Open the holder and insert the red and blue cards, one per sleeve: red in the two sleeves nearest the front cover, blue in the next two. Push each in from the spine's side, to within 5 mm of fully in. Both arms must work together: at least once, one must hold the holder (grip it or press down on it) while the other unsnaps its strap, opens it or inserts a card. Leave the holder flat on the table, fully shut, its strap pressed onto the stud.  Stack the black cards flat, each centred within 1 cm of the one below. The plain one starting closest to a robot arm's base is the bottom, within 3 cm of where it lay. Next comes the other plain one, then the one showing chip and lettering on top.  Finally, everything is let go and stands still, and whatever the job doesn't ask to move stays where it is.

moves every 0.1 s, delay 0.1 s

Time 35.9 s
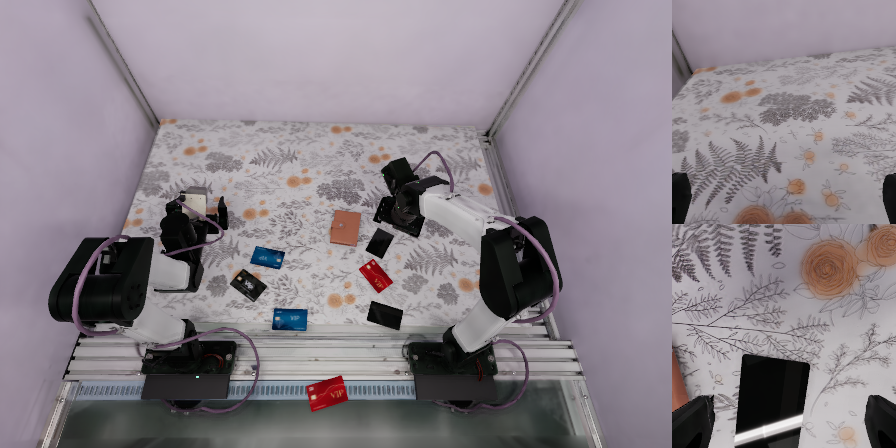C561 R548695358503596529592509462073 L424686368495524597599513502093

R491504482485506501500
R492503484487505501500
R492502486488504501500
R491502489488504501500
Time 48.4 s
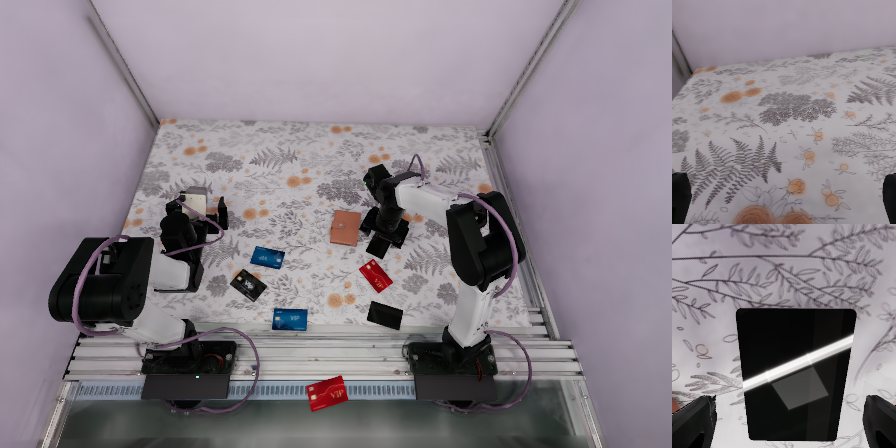C561 R540708353500600504588502453072 L424686368495524597599513502093

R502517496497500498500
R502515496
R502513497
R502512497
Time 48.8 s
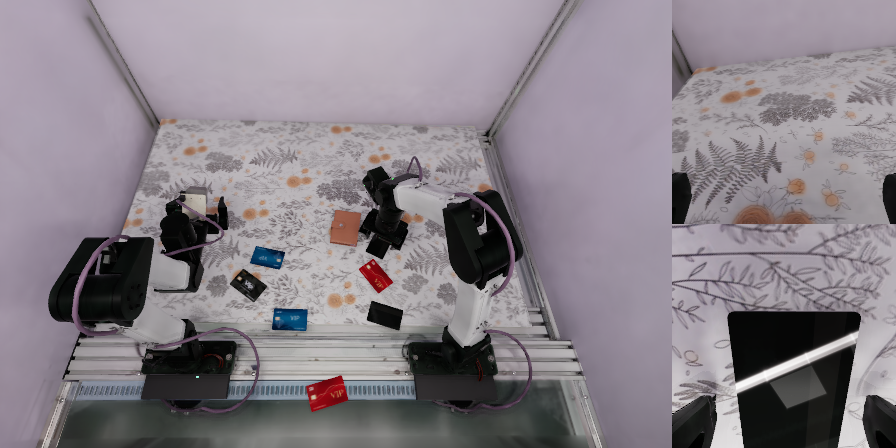C561 R540710352500600502588501453072 L424686368495524597599513502093

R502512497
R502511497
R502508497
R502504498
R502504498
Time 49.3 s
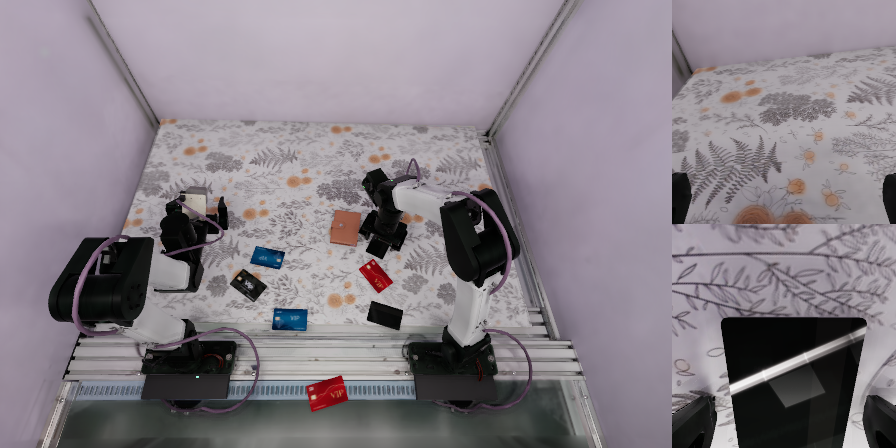C561 R540711352501600502588500453072 L424686368495524597599513502093

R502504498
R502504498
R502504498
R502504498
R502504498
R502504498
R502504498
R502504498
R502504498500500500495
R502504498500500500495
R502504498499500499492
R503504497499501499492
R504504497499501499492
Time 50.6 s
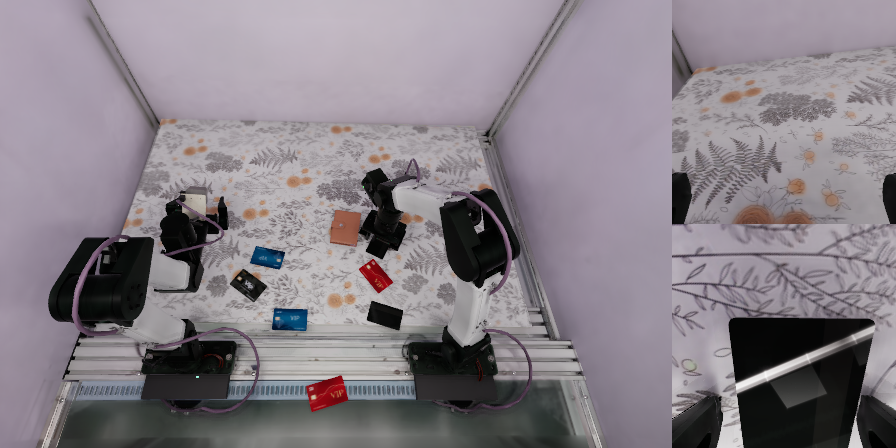C561 R540711352500600502589501454064 L424686368495524597599513502093

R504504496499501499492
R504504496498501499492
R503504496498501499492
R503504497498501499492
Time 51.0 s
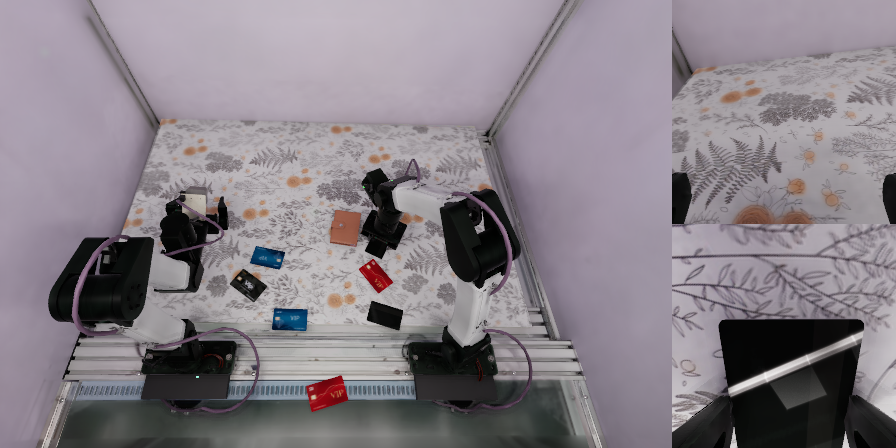C561 R540711352500600503589501454054 L424686368495524597599513502093

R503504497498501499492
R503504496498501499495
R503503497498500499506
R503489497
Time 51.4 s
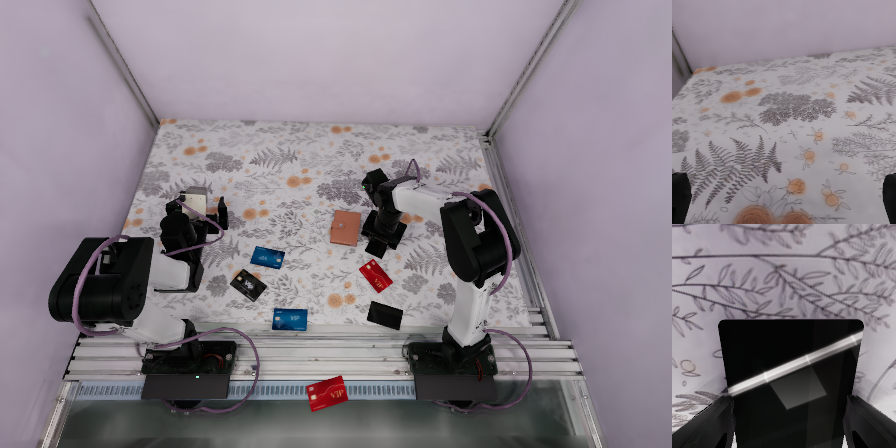C561 R540711352500600503589501454053 L424686368495524597599513502093

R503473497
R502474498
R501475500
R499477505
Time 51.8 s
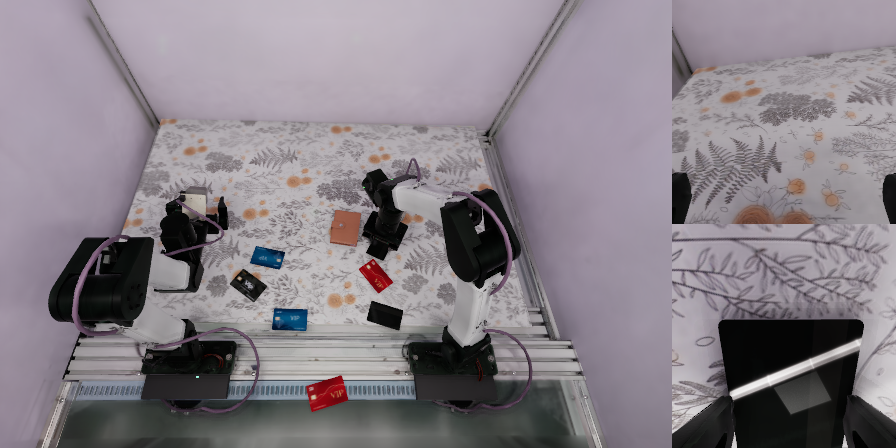C561 R541711350502600499589498454053 L424686368495524597599513502093

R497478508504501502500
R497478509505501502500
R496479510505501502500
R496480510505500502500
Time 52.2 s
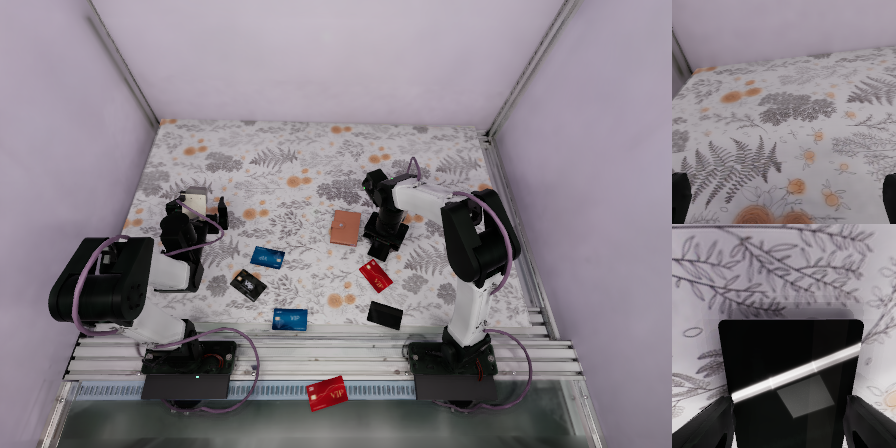C561 R541710350502600498588497454053 L424686368495524597599513502093

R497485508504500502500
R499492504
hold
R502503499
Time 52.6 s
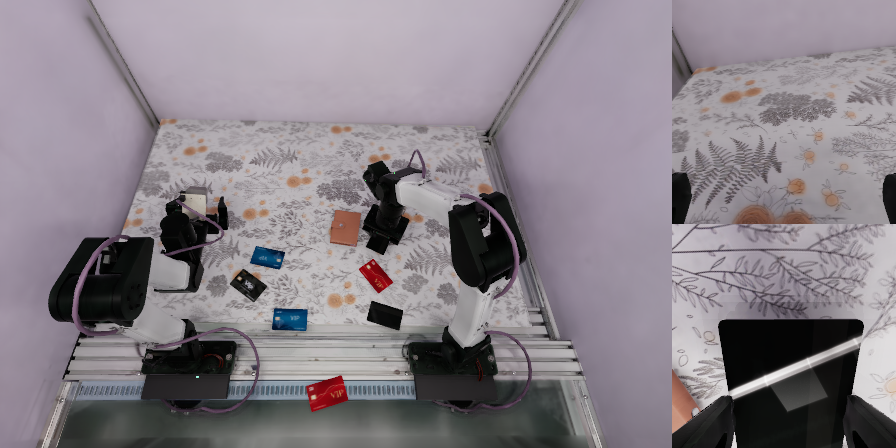C561 R540704352500600502589501453053 L424686368495524597599513502093

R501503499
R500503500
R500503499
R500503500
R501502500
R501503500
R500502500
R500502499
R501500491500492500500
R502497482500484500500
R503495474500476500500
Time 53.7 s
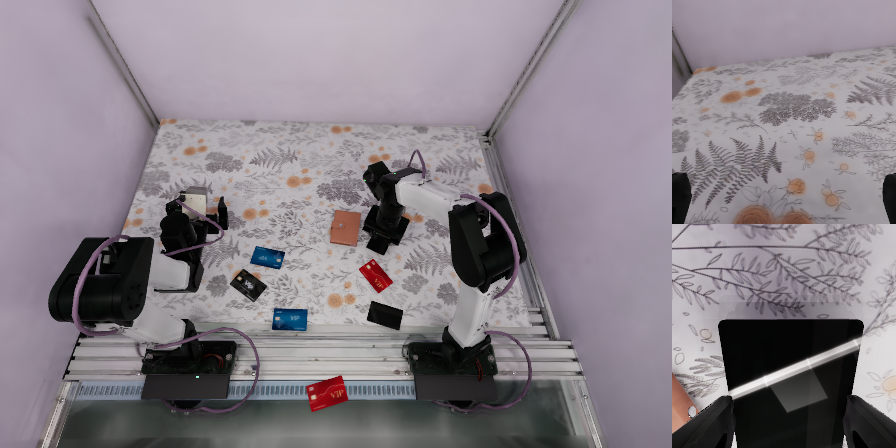C561 R540705351501600501590500455053 L424686368495524597599513502093

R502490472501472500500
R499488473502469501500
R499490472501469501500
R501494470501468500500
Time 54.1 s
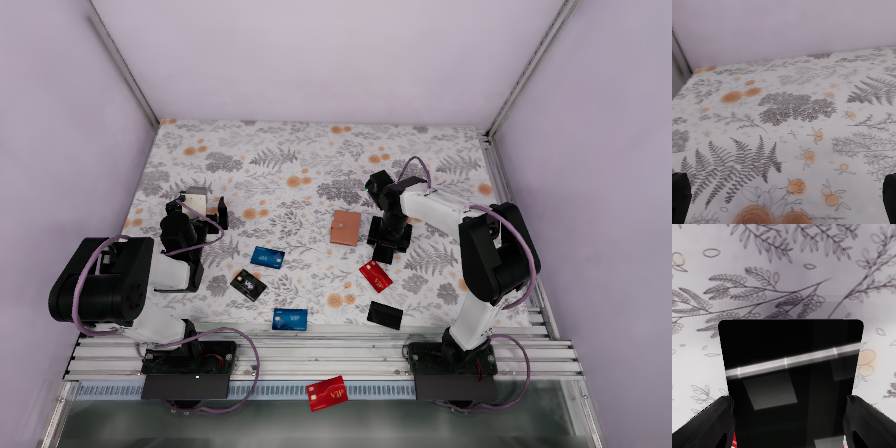C561 R541703343500600501597500478053 L424686368495524597599513502093

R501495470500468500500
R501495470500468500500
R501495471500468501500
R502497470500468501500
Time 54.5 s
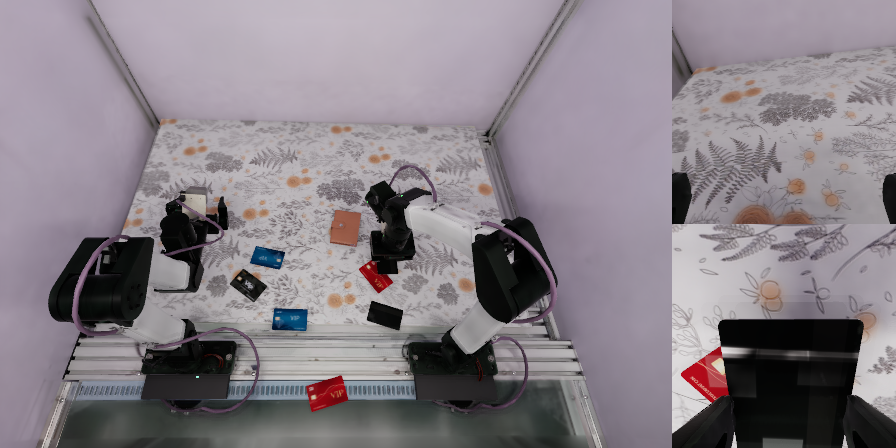C561 R541701335500600501600500506053 L424686368495524597599513502093

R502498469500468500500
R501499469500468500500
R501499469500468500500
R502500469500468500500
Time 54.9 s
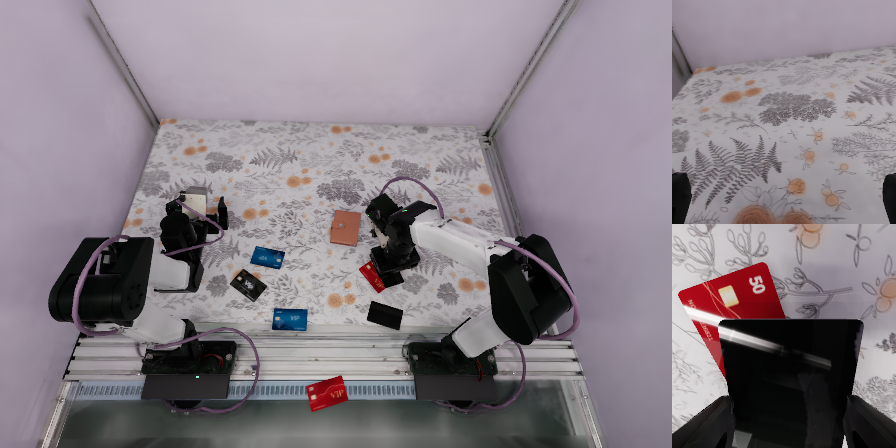C561 R541700327499600502594501535053 L424686368495524597599513502093

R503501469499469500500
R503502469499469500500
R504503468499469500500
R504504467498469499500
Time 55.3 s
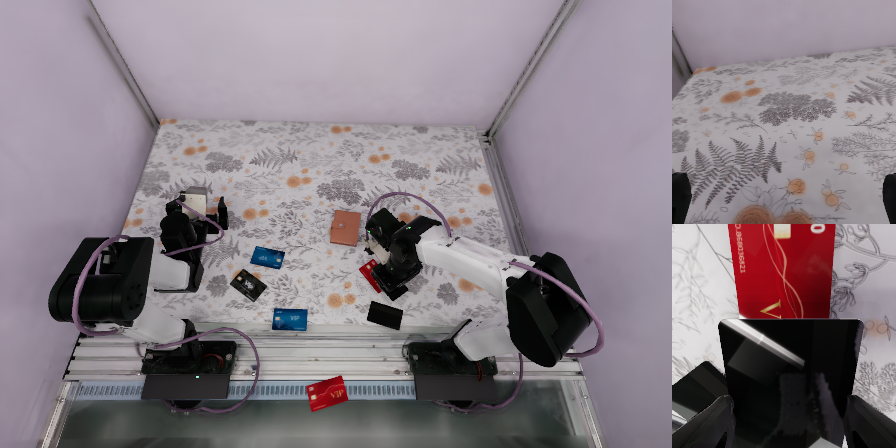C561 R541700318497600502580501560053 L424686368495524597599513502093

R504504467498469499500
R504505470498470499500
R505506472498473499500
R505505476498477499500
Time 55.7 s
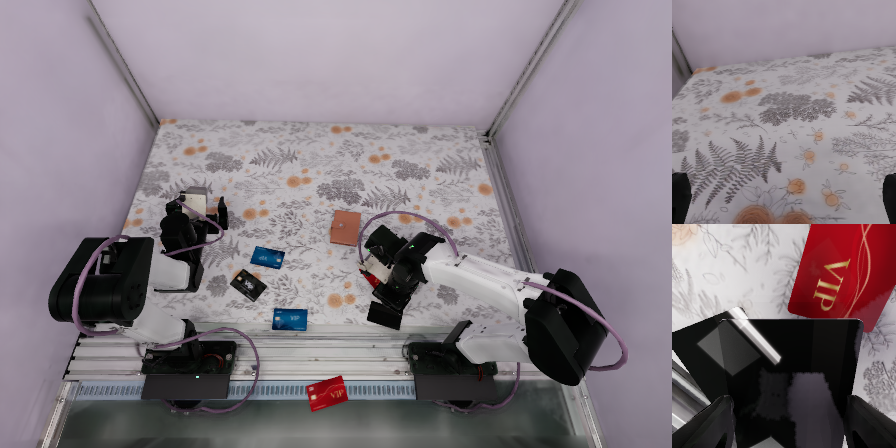C561 R541701310497600501560501580053 L424686368495524597599513502093

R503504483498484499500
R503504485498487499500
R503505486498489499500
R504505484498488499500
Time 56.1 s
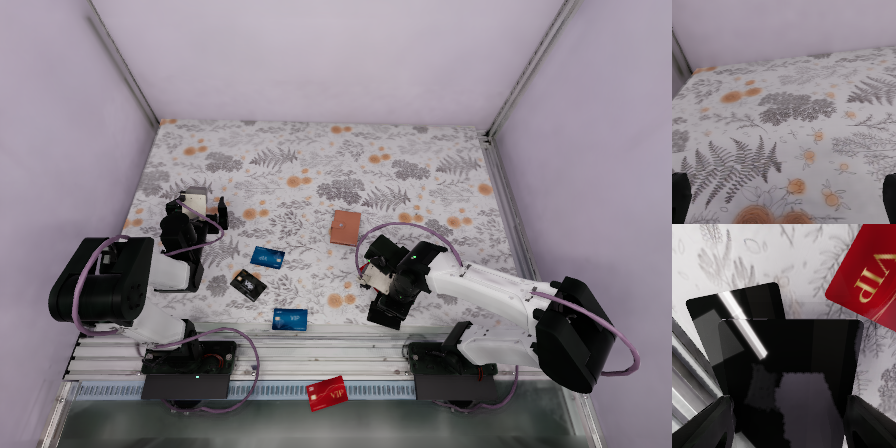C561 R541701306497600501547501588053 L424686368495524597599513502093

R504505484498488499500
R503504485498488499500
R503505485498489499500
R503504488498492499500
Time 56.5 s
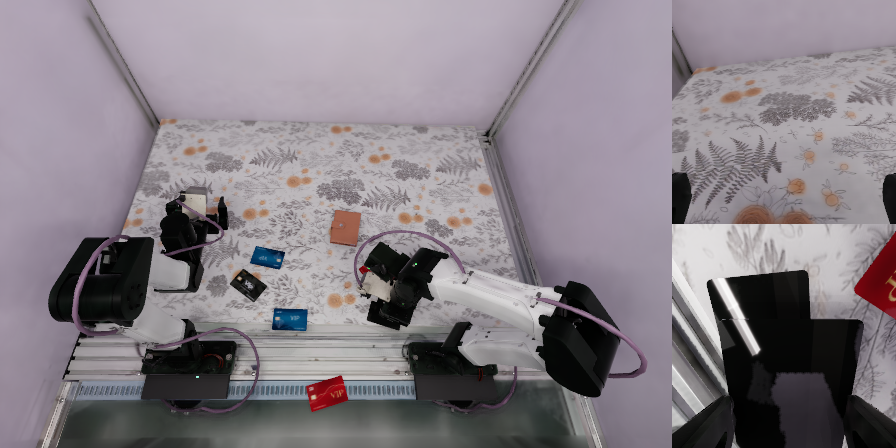C561 R541702303497600501538500593053 L424686368495524597599513502093

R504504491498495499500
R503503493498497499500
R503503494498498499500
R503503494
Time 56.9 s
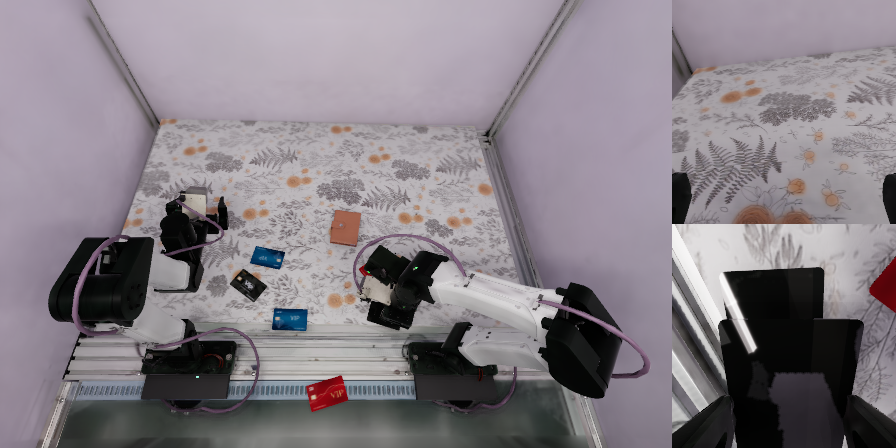C561 R541702301497600501534500594053 L424686368495524597599513502093

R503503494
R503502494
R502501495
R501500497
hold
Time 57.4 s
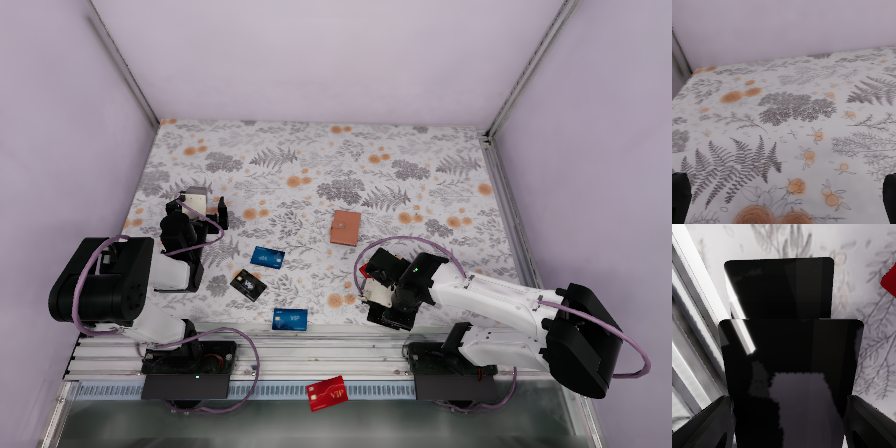C561 R542703300498600500533501595053 L424686368495524597599513502093

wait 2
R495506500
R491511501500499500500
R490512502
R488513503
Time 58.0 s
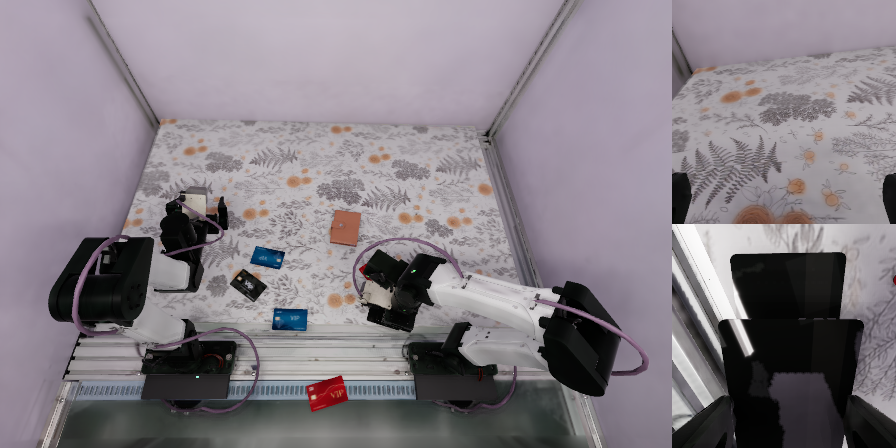C561 R542704299500600498531502595053 L424686368495524597599513502093

R486510506501500502500
R486510506502501503500
R487510506
R488508505502501503500
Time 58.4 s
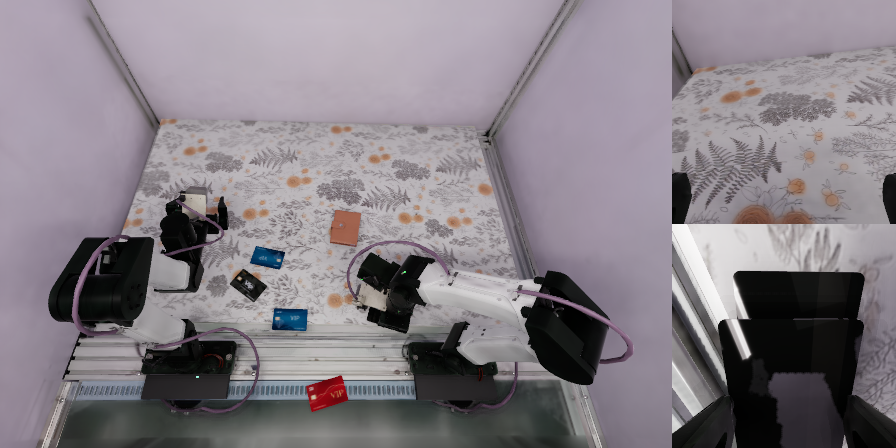C561 R540707299501600498528502596053 L424686368495524597599513502093

R490509505501502502500
R492510504
R494508504501502502500
R494506503501502502500
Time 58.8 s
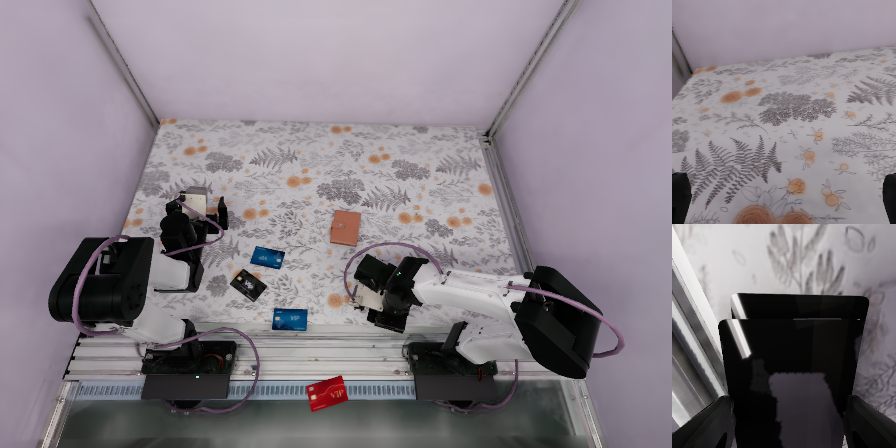C561 R539710300501600498528502596053 L424686368495524597599513502093

R494503504501502503500
R494502504501502502500
R495502503501502502500
R495502503
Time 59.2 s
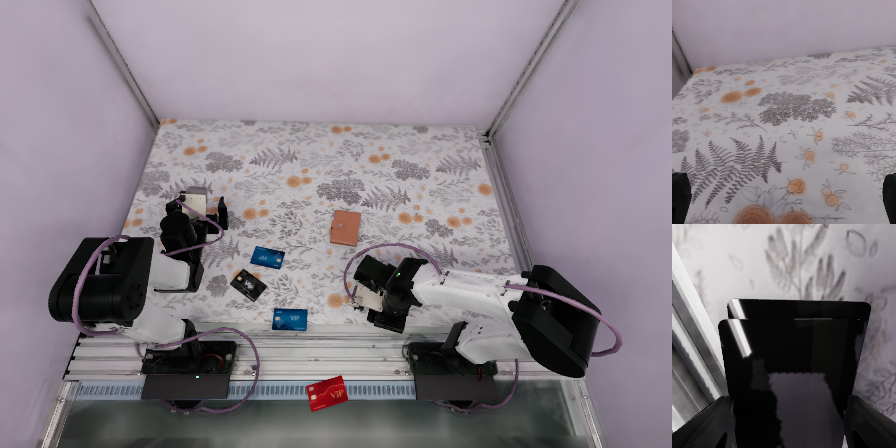C561 R539710300500600498528502596053 L424686368495524597599513502093

R496501502
R497501501
hold
hold
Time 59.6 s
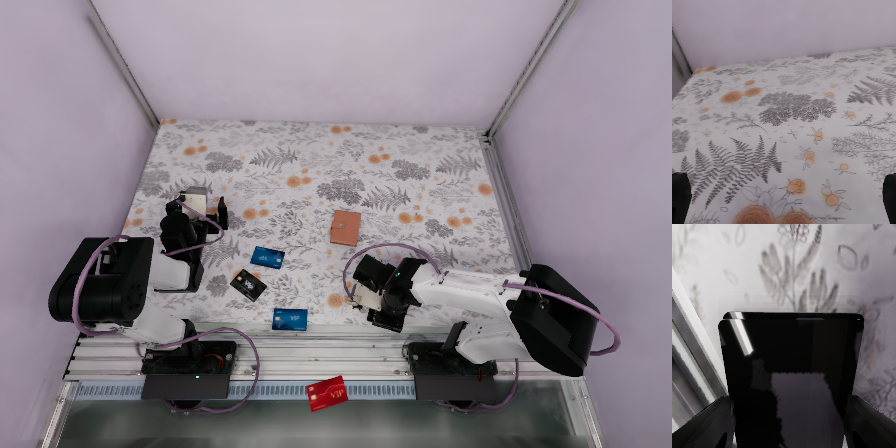C561 R538711301499600499529501596053 L424686368495524597599513502093

hold
hold
hold
R501500499500500500514
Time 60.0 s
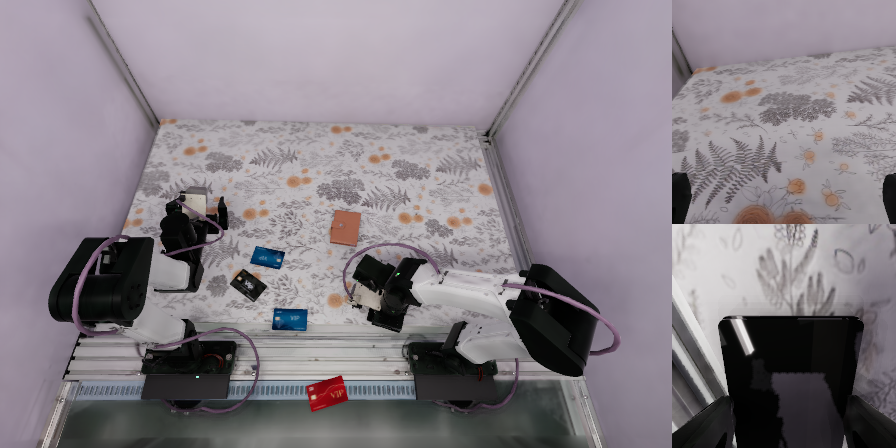C561 R537711301499600499530501595053 L424686368495524597599513502093

R501500499500500500512
R500500499500500500508
hold
hold
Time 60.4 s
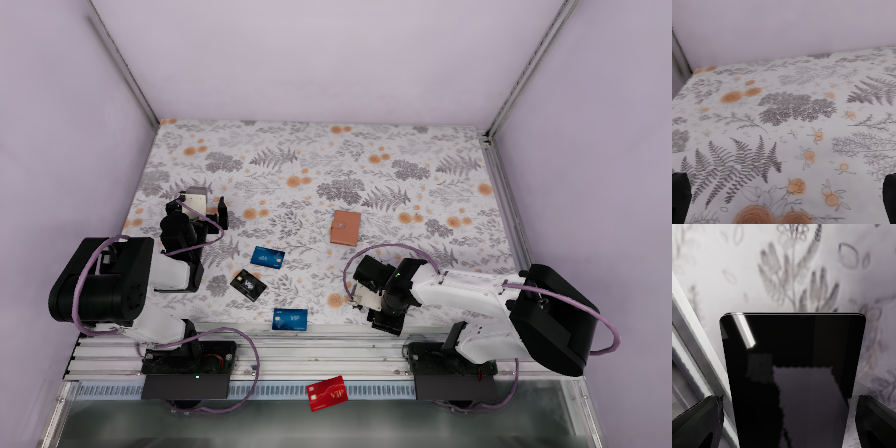C561 R538711300499600499530501595065 L424686368495524597599513502093

hold
R500486501
R500473501
R499473501
R498478502
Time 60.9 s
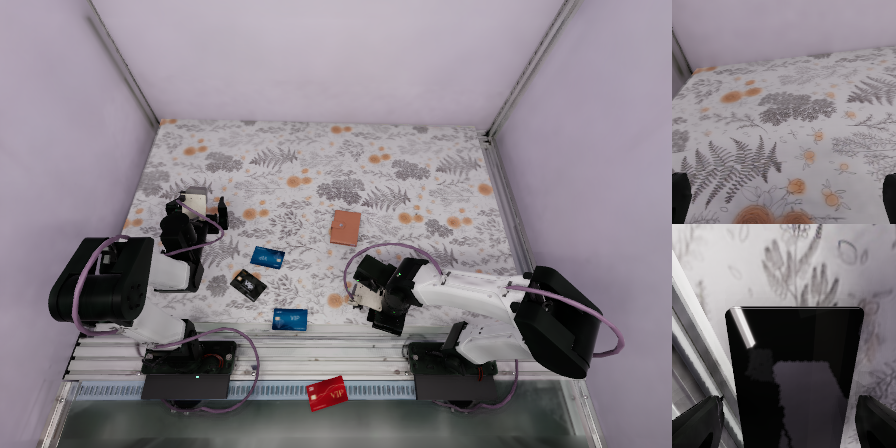C561 R538708301498600499530501595065 L424686368495524597599513502093

R501489500
R503495499
R501495500
R500495501
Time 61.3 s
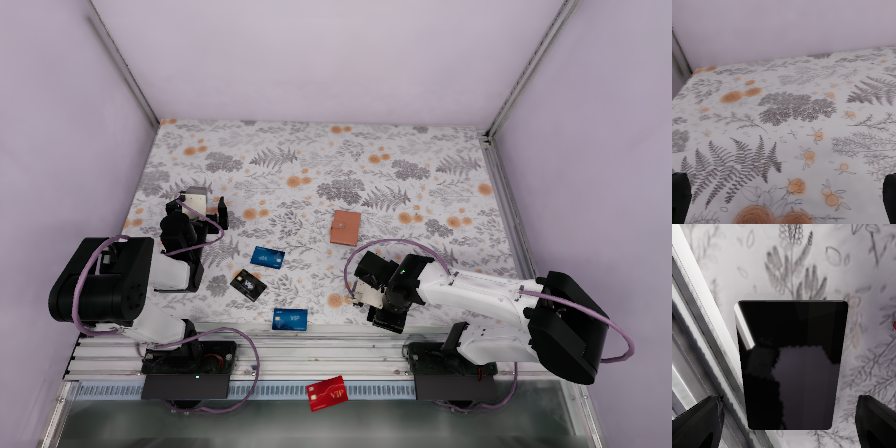C561 R538705300498600500530501595065 L424686368495524597599513502093

R499495502
R498496502
R498497502
hold
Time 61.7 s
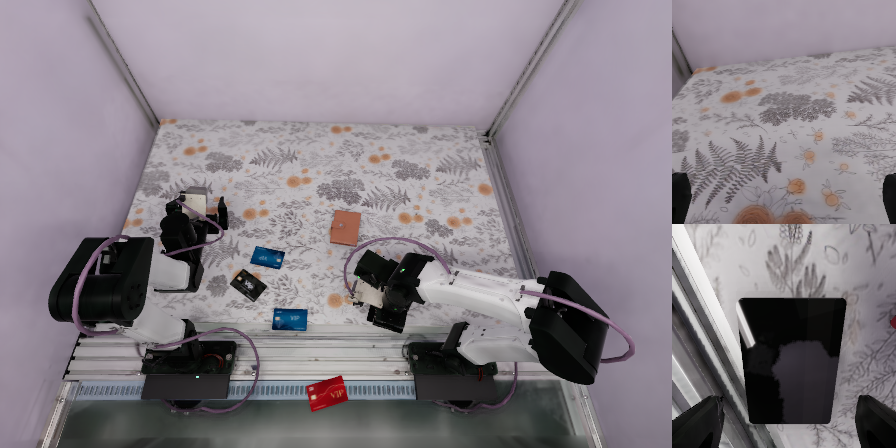C561 R537704301498600499530501595065 L424686368495524597599513502093

hold
hold
hold
R485498504501501501508 L490500498500497500500
R471496507501503502508 L480500497500494500500
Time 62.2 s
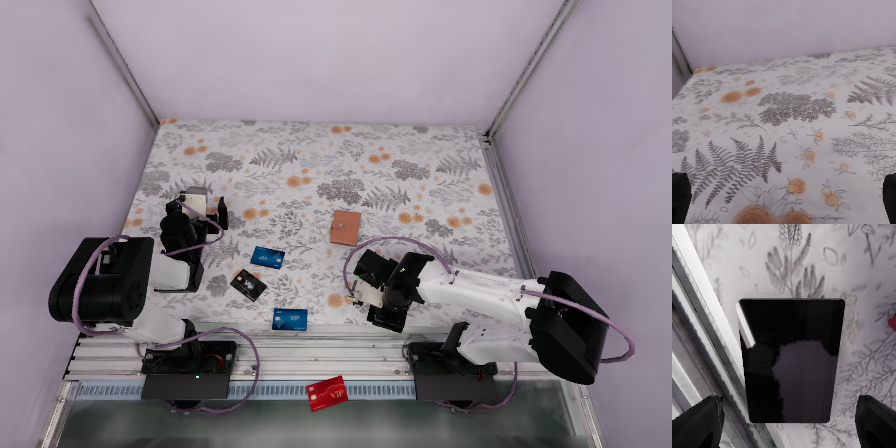C561 R537704301498600499530501595065 L424686368495524597599513502093

R458495510501504503506 L470500495500491500500
R467498506501504503500 L476500495500493500500
R466499506502505504500 L477500494500493500500
R463499507502506504500 L476500494500493500500
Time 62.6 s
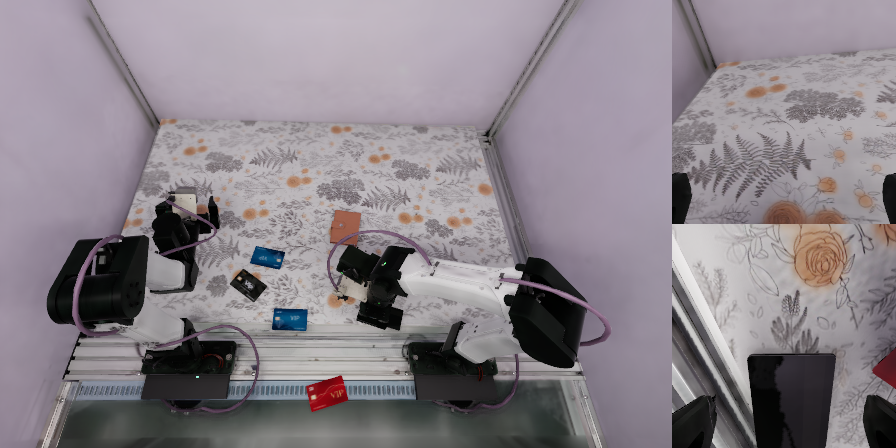C561 R528702303497600500531501595072 L417686368487524596599513510093

R453498509502506504500 L470500493500491500500
R462499509502505504500 L477500494500493500500
R462500508502506505500 L478500494500493500500
R463500508502506505500 L477500494500493500500
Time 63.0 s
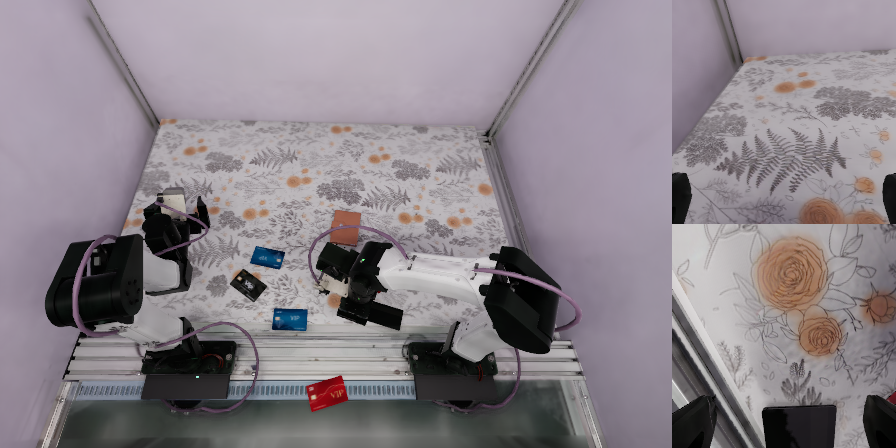C561 R517701306495600501535501594072 L409686367480524595598513518093

R454499509502506505500 L470500493500491500500
R462500507502505504500 L477500494500493500500
R462501507502506504500 L487500497500496500500
R461501507502506504500 L496500499
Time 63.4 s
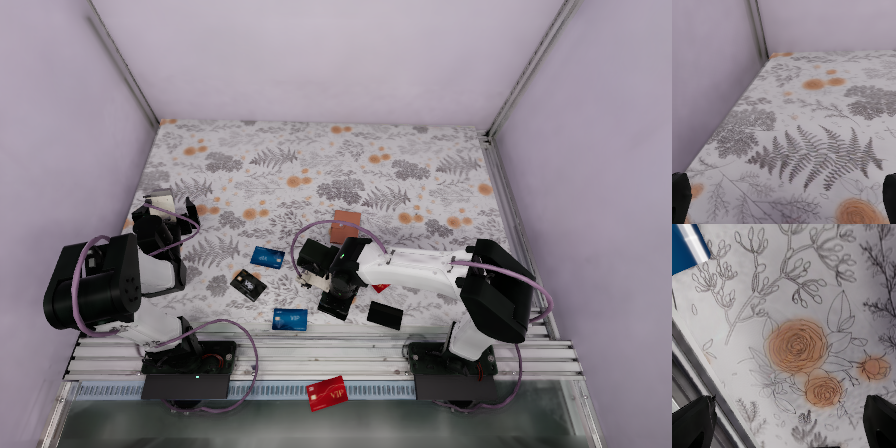C561 R506700308492600503539501592072 L402686366472524593596513525093

R454501509503506504500 L498499500
R465502507503505503500 L498500500
R465502507503505503500 L498500500
R464503508502506503500
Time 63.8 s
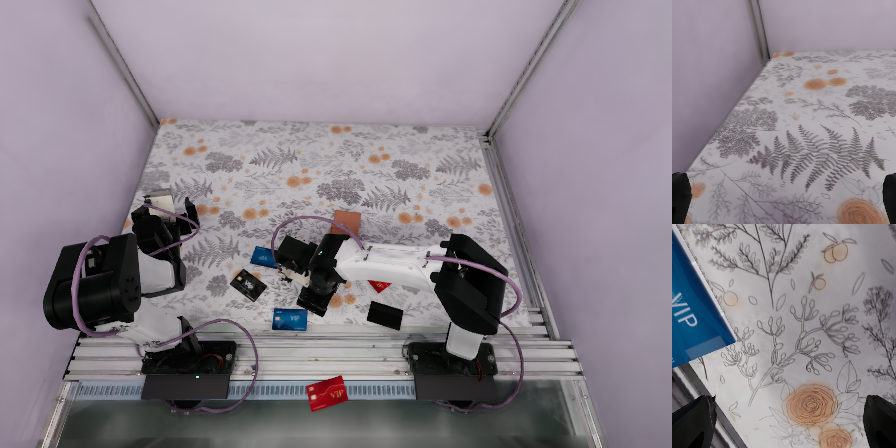C561 R495700310488599504542501591072 L402686366472524593596513526093

R455502510503506504500
R467504507502505502500
R469504506503505502500
R467504507503505501500
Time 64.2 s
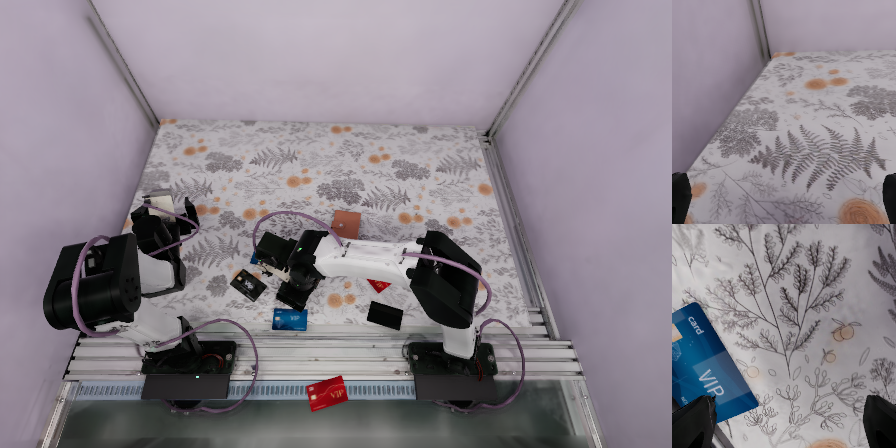C561 R483699313484599506546502589072 L401686365472524593596513526093

R458504510503506502500
R468505507503505501500
R471507507503505501500
R471507507503506500500
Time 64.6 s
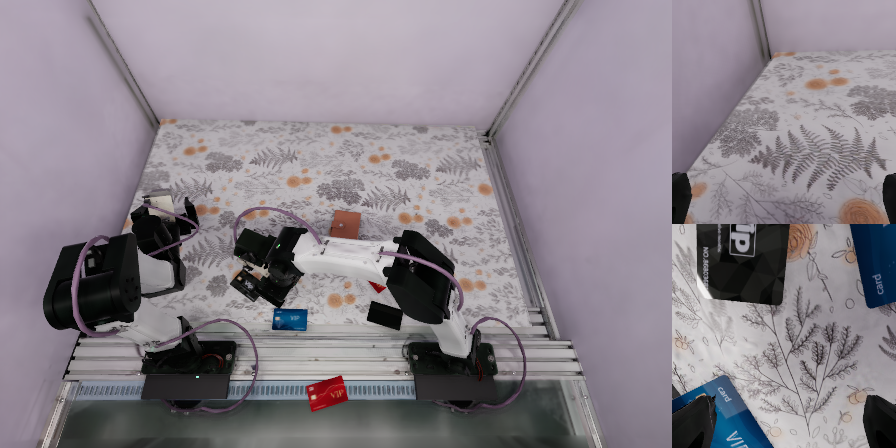C561 R471699316481598508549503587072 L401686365472524593596513526093

R462506509504506501500
R468506507504505501500
R476508505503505500500
R483507505503504499500
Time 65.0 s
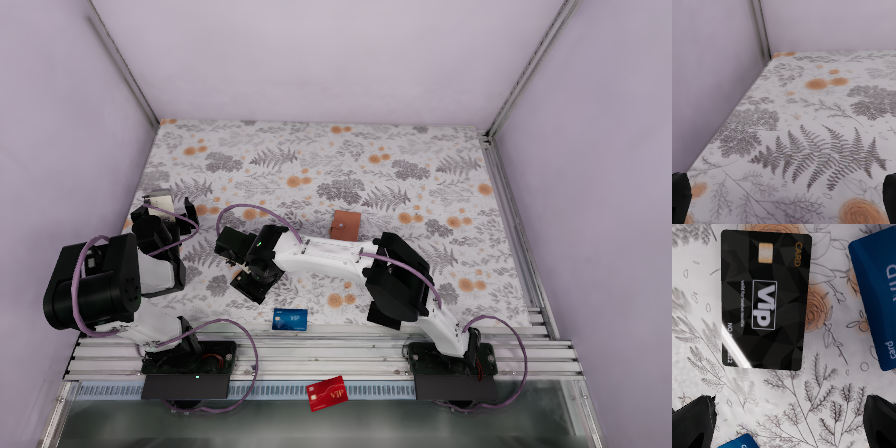C561 R460700318478597510553503585072 L401686365472524593596513526093

R481506506503504499500
R483507505503504499500
R487508503503503499500
R490508502503503498500
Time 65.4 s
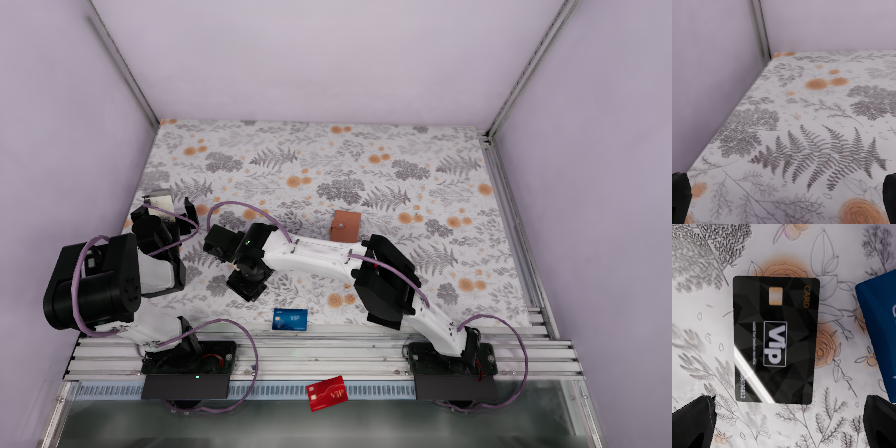C561 R454700320477597511555504584072 L401686365472524593596513526093

R492507502503503498500
R490506503503502499500
R491507502503502499500
R491507502503502499500
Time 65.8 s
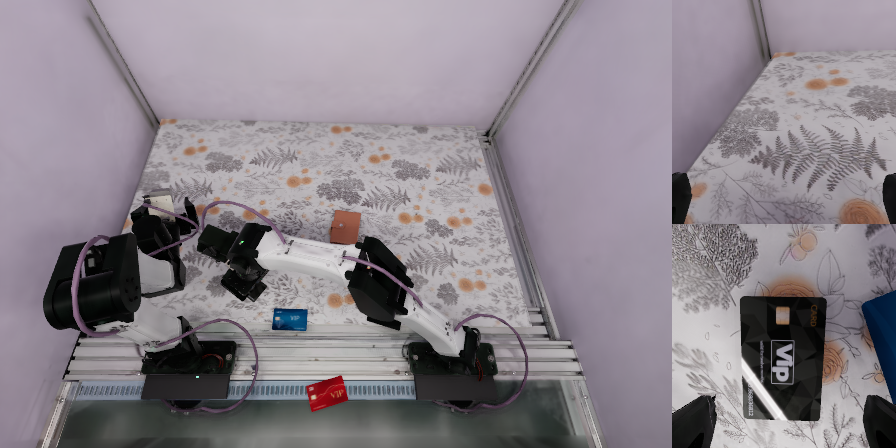C561 R451700320477597512556504583072 L401686366472524593596513526093

R494507502503502499500
R497507501503502498500
R499507501503501498500
R499506501503501499500
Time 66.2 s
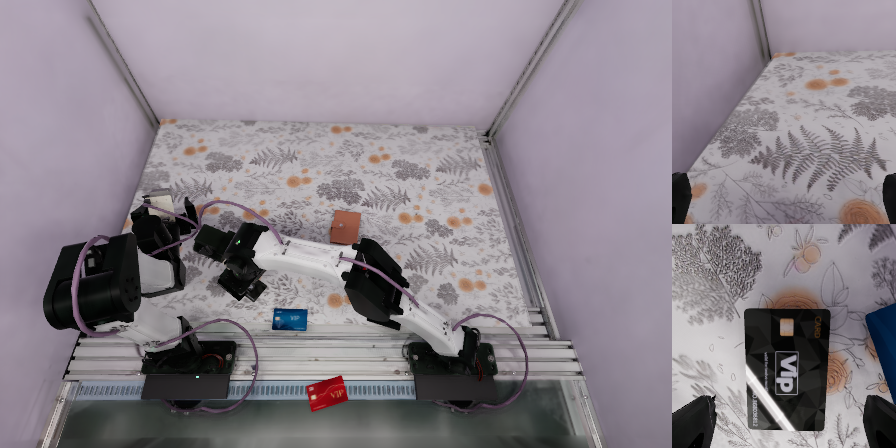C561 R450700321477597512557503582072 L401686366472524593596513526093

R498506501
R498506501
R498506500
R498506501
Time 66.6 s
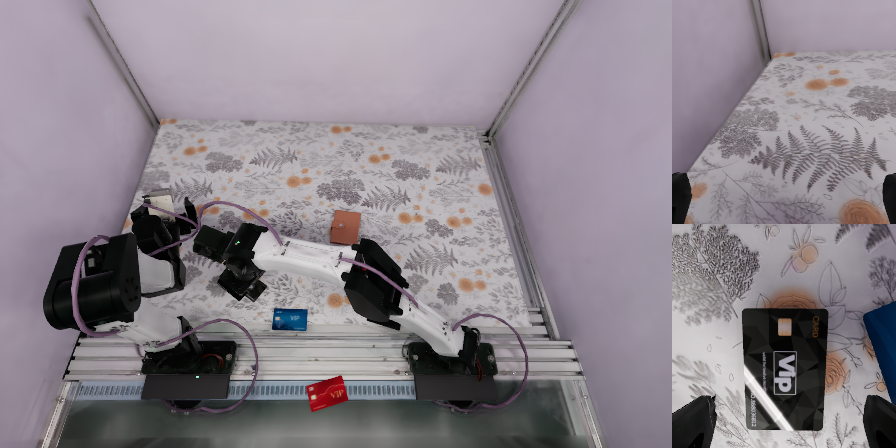C561 R450701321478597513557502582072 L401686366472524593596513526093

R499505501
R499503502
R500502501
hold
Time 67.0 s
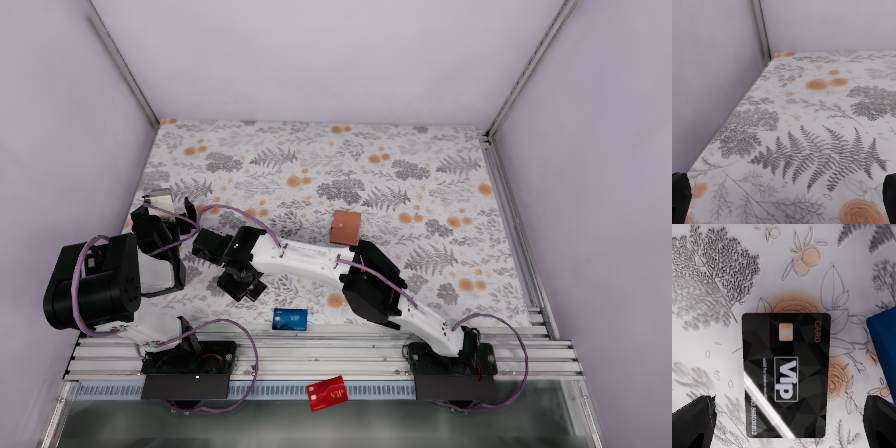C561 R449702321477596515557501582072 L401686366472524593596513526093

R502501500
hold
hold
hold
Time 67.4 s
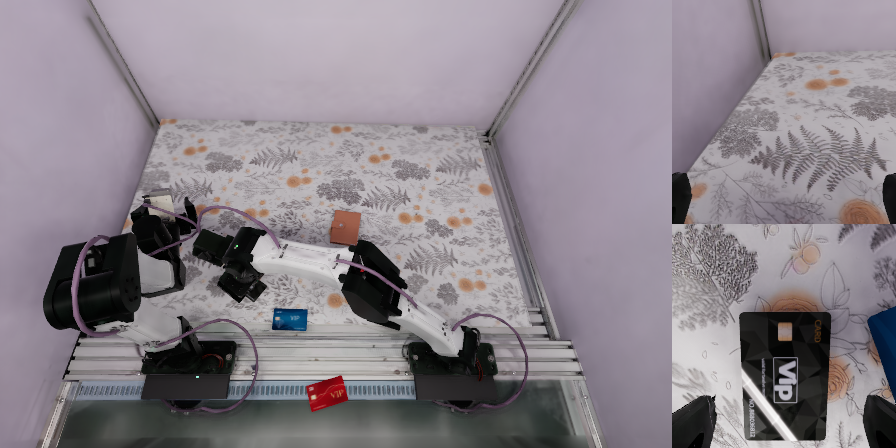C561 R449702321478596515557500582072 L401686366472524593596513526093

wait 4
R498506500
R497512500
R496517500
R496516500
R496517500
R497517500
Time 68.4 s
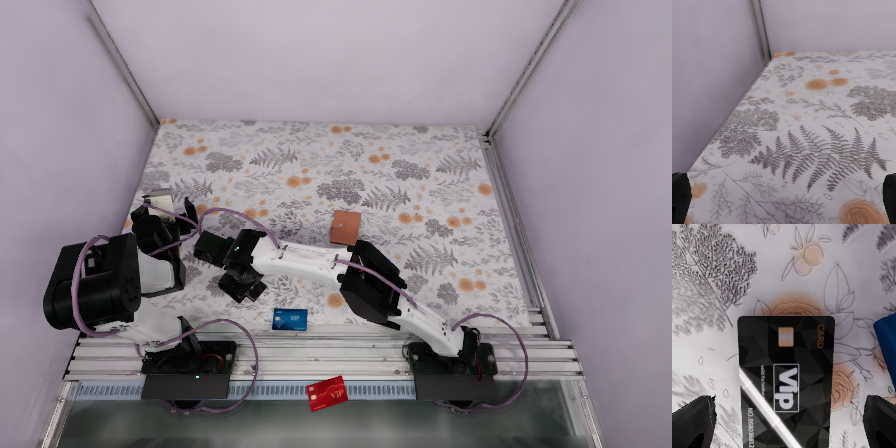C561 R449705321477596515557501582072 L401686366472524593596513526093

R498518499
R499517499
R499517499
R499516499
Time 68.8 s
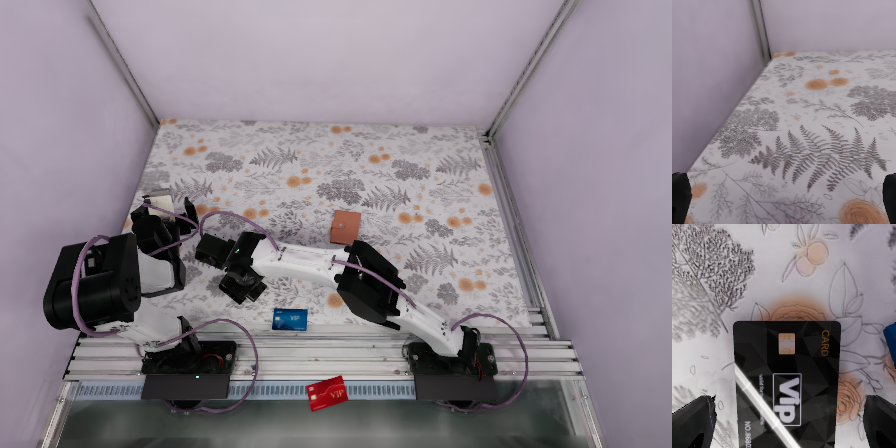C561 R449707321477596515557501582072 L401686366472524593596513526093

R498516499
R498513499
R499511500
R499509499
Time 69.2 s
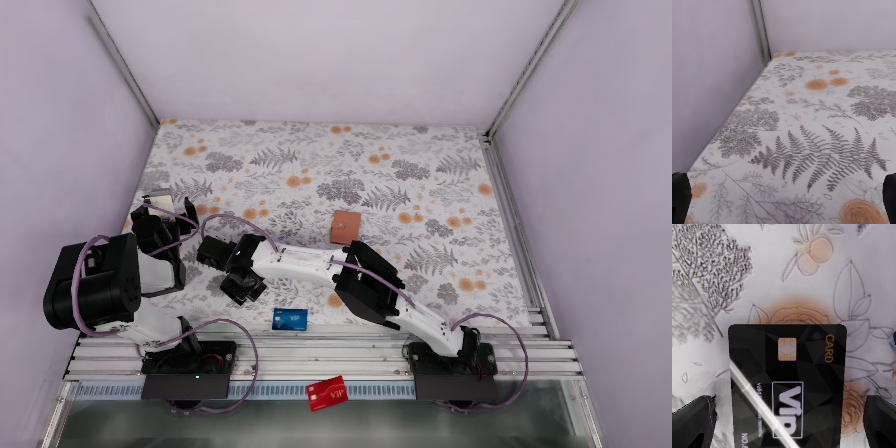C561 R449710321477596515557501582072 L401686366472524593596513526093

R500508499
R500508499
R500508499
R500507499
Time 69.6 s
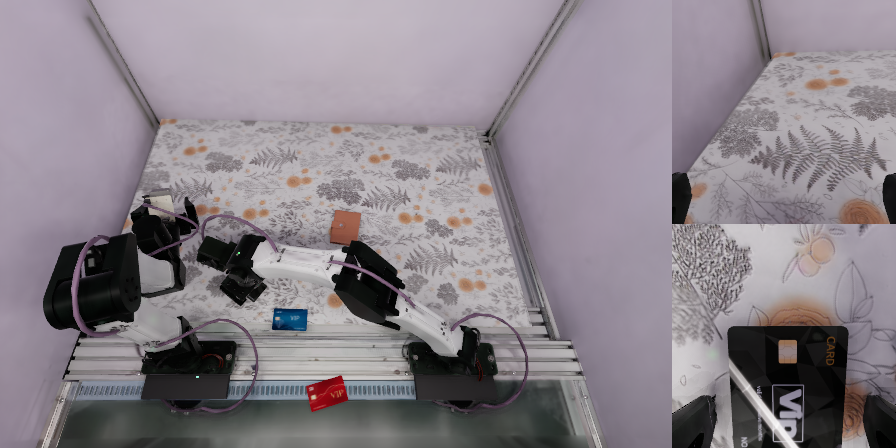C561 R449710321477596515557501582072 L401686366472524593596513526093

R500506499
R500505499
R500504499
R500504499
R500504499
R500504499
R500504499
R500504499
R500504499
R500504499
R500504499
R500504499
R501504499
R501503499
R501503499499500499495
R501504499499500499495
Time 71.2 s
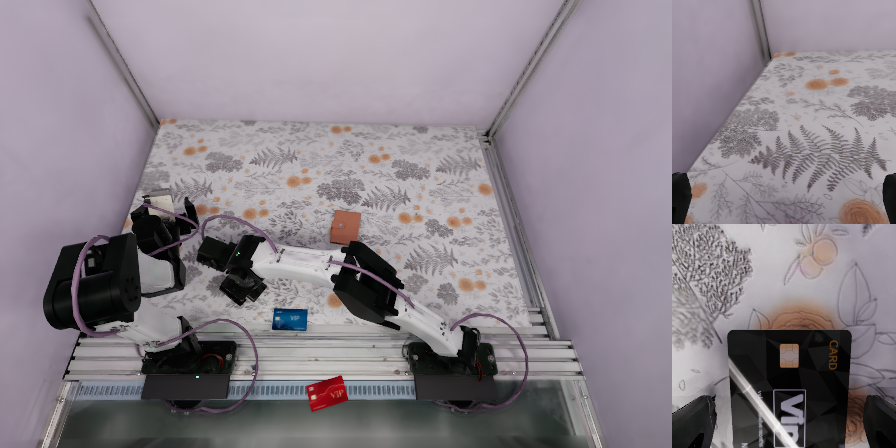C561 R448711321477596515557501582072 L401686366472524593596513526093

R501503500499500499492
R503503500500500498492
R503503499500500498492
R504503499499500498492
